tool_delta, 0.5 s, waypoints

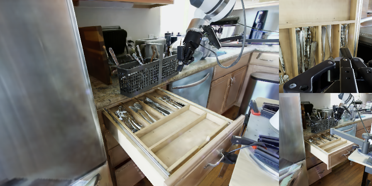R 176 185 615, -43 81 -39, -65 -58 -49, 0. Camera 319, -2 44 90, 100 4 0

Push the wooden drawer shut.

R626550606565521526500
